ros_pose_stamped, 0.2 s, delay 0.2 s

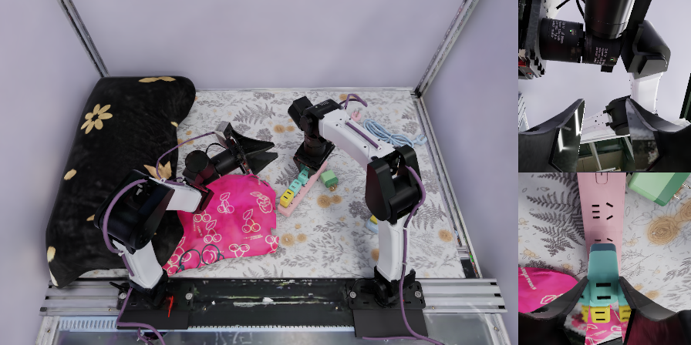R 342 -115 99, 13 -10 -99, -60 -80 1, 26. L 314 -2 251, 45 -87 19, 5 24 97, 43. Camera -178 19 964, 51 1 -86, 0 -100 -1
right_pose: {position: {x: 0.3421, y: -0.1147, z: 0.0985}, orientation: {x: 0.945, y: -0.316, z: 0.077, w: 0.028}}
right_gripper: {position: 0.0263}
left_pose: {position: {x: 0.3143, y: -0.0024, z: 0.2511}, orientation: {x: 0.604, y: 0.195, z: 0.125, w: 0.762}}
left_gripper: {position: 0.0433}

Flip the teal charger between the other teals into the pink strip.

right_pose: {position: {x: 0.3464, y: -0.1097, z: 0.0984}, orientation: {x: 0.946, y: -0.312, z: 0.084, w: 0.021}}
right_gripper: {position: 0.0126}
left_pose: {position: {x: 0.3143, y: -0.0024, z: 0.2511}, orientation: {x: 0.605, y: 0.196, z: 0.125, w: 0.762}}
left_gripper: {position: 0.0442}
